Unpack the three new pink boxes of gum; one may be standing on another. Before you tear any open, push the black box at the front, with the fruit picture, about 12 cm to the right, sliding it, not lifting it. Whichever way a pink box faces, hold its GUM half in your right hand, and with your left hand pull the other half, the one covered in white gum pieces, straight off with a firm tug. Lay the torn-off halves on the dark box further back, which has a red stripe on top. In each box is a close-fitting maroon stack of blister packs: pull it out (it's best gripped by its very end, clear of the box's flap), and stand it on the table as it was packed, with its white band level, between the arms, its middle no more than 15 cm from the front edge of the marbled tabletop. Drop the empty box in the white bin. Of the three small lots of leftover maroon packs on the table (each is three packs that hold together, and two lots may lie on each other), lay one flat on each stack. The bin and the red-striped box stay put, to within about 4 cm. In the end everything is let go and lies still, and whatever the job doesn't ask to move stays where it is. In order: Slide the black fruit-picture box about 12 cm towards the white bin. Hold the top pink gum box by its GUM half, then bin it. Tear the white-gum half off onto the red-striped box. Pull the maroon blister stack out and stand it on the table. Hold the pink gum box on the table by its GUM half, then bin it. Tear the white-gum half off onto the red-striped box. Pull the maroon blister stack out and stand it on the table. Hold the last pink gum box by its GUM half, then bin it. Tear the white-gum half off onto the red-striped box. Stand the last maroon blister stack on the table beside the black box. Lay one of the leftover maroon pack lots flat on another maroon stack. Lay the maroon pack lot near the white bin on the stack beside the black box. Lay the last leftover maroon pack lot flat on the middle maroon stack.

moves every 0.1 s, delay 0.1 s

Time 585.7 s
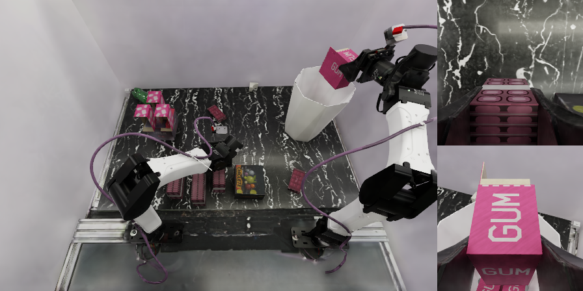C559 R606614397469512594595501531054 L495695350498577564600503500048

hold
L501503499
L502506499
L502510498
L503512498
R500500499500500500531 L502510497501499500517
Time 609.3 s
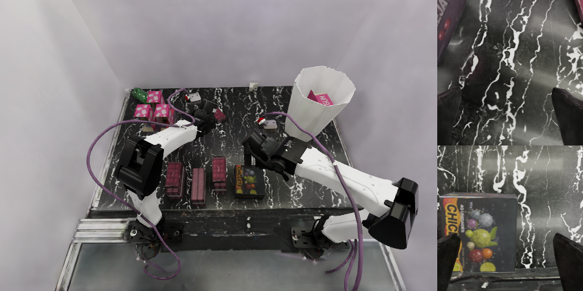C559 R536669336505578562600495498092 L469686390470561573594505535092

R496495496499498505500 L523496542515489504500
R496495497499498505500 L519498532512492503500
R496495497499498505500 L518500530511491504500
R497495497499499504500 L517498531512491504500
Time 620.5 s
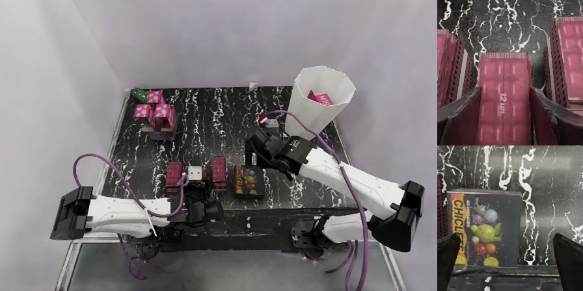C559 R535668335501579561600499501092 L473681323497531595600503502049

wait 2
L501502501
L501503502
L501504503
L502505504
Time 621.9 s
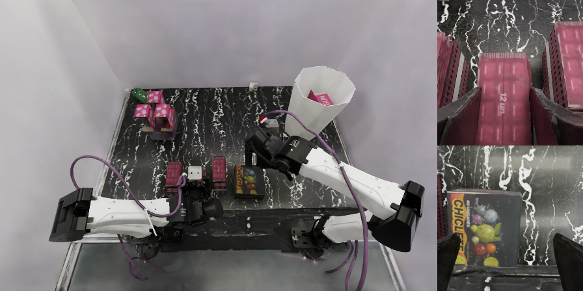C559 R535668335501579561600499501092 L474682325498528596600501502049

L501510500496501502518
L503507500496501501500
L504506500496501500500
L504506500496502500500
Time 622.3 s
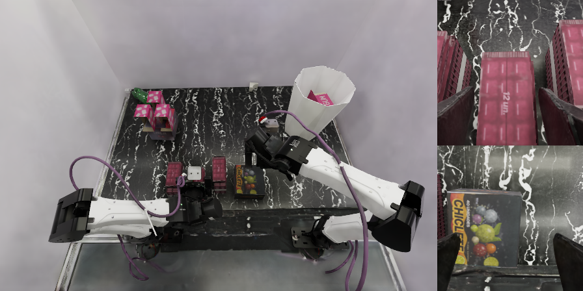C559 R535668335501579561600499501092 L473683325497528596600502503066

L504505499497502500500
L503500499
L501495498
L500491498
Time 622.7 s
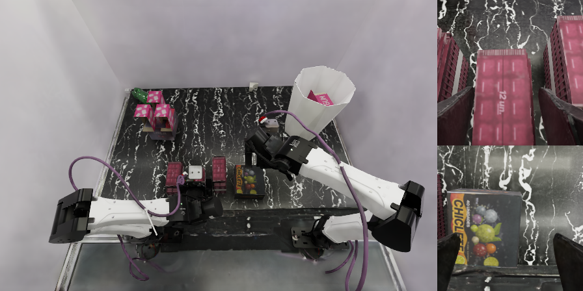C559 R535668335501579561600499501092 L474684325498531595600502501066

L500486498
L502482498
L502479498
L502477498
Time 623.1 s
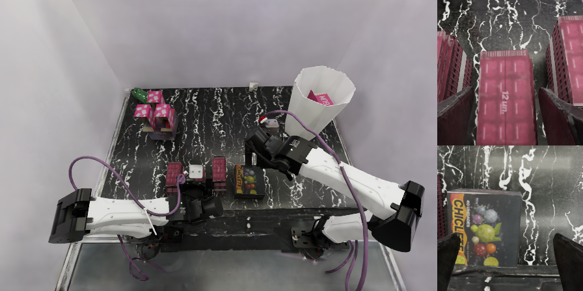C559 R535668335501579561600499501092 L473682325497531595600505501066

L501475497500500498500
L504468500494500497527
L506462502488501497527
L508459505482502498519
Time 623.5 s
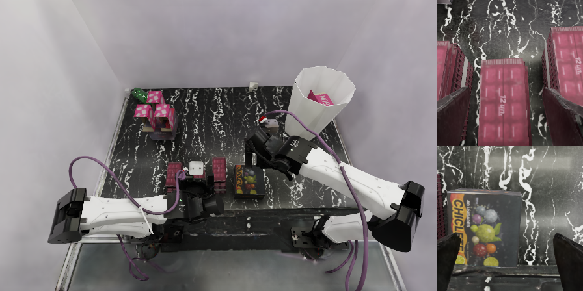C559 R535668335501579561600499501092 L475674325498535594600502501091

L507460506479504500500
L505470503479506503500
L505480499480507505500
L502493495486506506500
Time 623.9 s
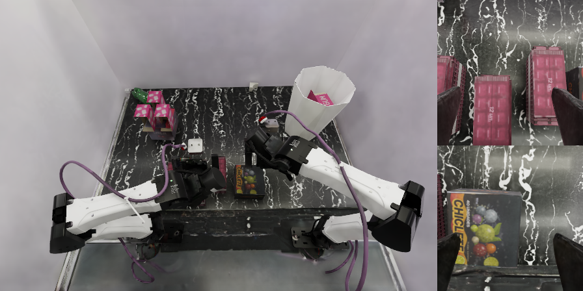C559 R535668335501579561600499501092 L478661329500551586600498501092

L500499493491505505500
L498501494495504503500
L498498496497502501500
L499496498
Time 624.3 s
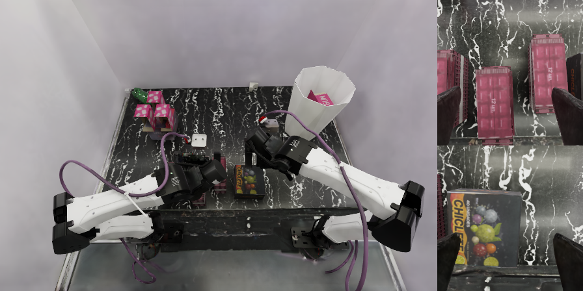C559 R535668335501579561600499501092 L478662328501557582600502497092

L499495499
L500494499
L500494500
L500496500
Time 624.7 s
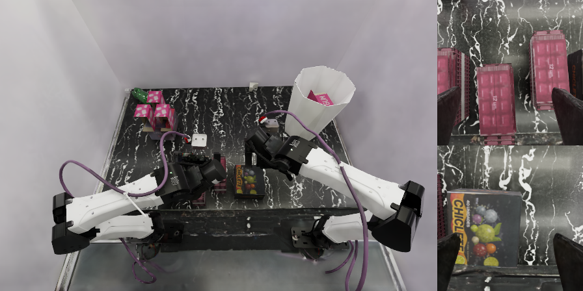C559 R535668335501579561600499501092 L478662327501558581600503497092

hold
hold
hold
hold
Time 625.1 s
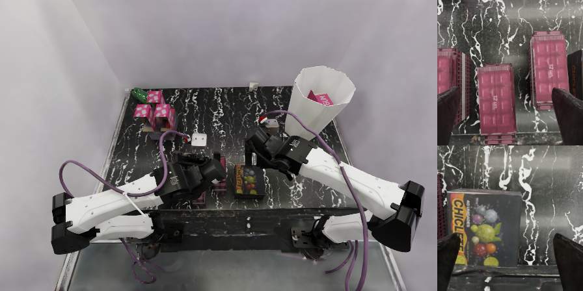C559 R535668335501579561600499501092 L478662327501558581600503497092

hold
hold
hold
hold
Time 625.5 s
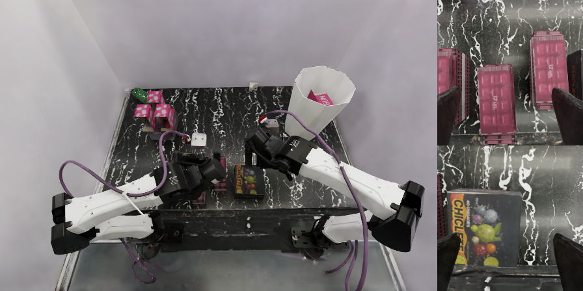C559 R535668335501579561600499501092 L478661327501558581600503497092

hold
hold
hold
hold
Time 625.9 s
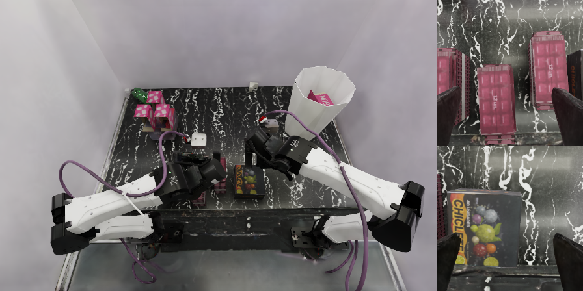C559 R535668335501579561600499501092 L478661327501558581600502497092

hold
hold
hold
hold
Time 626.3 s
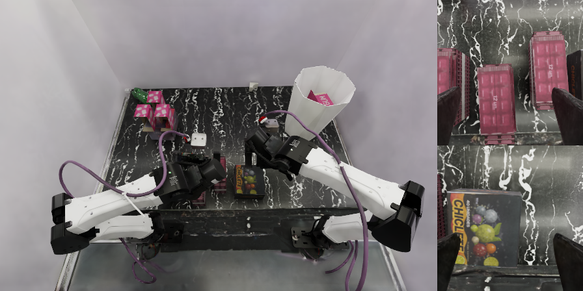C559 R535668335501579561600499501092 L478661327501558581600502497092

done
